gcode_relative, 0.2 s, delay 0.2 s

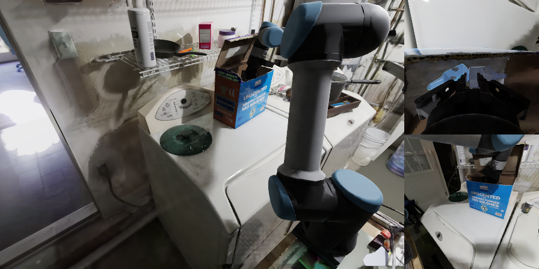R 618 -249 170, 9 29 -95, -13 95 28, 28. Camera -19 522 557, 64 -50 -58, -61 -79 1

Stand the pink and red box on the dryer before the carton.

G91 G1 X1.0 Y-1.2 Z45.2 A-5.9 B-6.2 C-1.4 S28.2
